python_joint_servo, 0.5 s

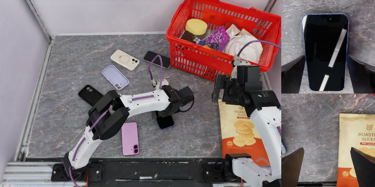R joints 3 58 55 -47 1 9, 259 -284 183, 64 3 -77, -7 -99 -9, 83. L joints -60 128 98 -54 -31 -76, 269 -49 23, 48 17 -86, 31 -95 -2, 71. Camera -163 13 957, 49 3 -87, 1 -100 -3
right.servo_j([0.057, 1.019, 0.954, -0.814, 0.017, 0.163])
right.gripper.move(0.083)
left.servo_j([-1.055, 2.229, 1.704, -0.940, -0.534, -1.329])
left.gripper.move(0.071)

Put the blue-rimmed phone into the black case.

left.servo_j([-1.056, 2.188, 1.828, -1.102, -0.531, -1.322])
left.gripper.move(0.058)
